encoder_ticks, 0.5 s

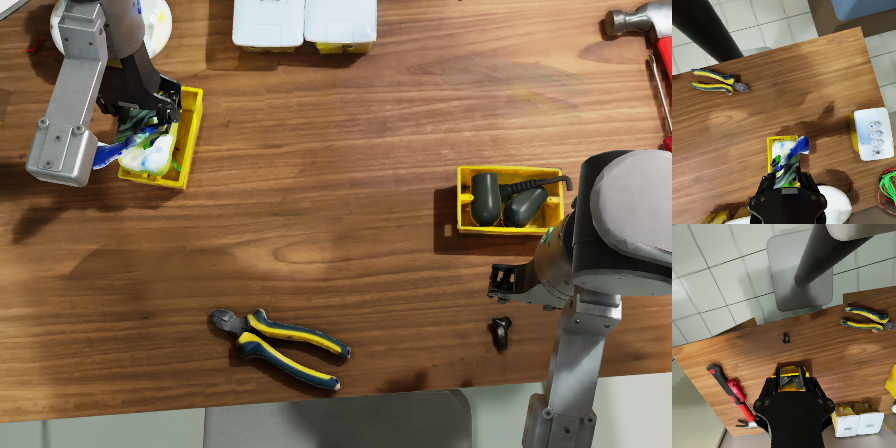R joints 136 53 -134 -131 13 -15 70, 261 -172 143, 1 0 -100, 17 99 0, 34. L joints -118 20 148 -71 2 -67 -37, 445 206 97, -17 3 -98, 15 99 0, 34. Camera 153 -4 850, 24 1 -97, 2 -100 -1
3592,2650,528,556,2201,1878,2849,34,707,2279,3729,1242,2076,1287,1627,34

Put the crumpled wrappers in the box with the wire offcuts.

3592,2650,528,556,2201,1878,2849,35,787,2305,3643,1283,2064,1301,1534,0
